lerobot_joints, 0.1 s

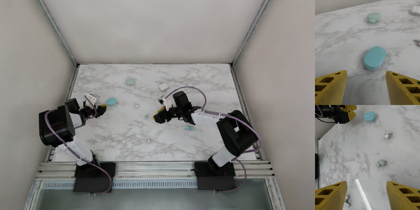R joints 34 91 43 6 -36 2, 273 -9 105, 18 81 -55, 77 -47 -43, 57. L joints 24 100 30 29 47 32, 375 323 60, 76 -48 -44, -53 -85 0, 56. Camera -167 -6 951, 51 -1 -86, -1 -100 1
{"right_j1.pos": 34.0, "right_j2.pos": 91.1, "right_j3.pos": 42.6, "right_j4.pos": 5.7, "right_j5.pos": -36.1, "right_j6.pos": 2.4, "right_grip.pos": 61, "left_j1.pos": 23.5, "left_j2.pos": 99.6, "left_j3.pos": 30.4, "left_j4.pos": 29.1, "left_j5.pos": 46.6, "left_j6.pos": 31.9, "left_grip.pos": 59}

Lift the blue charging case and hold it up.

{"right_j1.pos": 34.7, "right_j2.pos": 93.4, "right_j3.pos": 46.4, "right_j4.pos": 2.8, "right_j5.pos": -41.8, "right_j6.pos": 0.2, "right_grip.pos": 60, "left_j1.pos": 24.2, "left_j2.pos": 101.8, "left_j3.pos": 33.0, "left_j4.pos": 25.5, "left_j5.pos": 51.0, "left_j6.pos": 36.4, "left_grip.pos": 59}
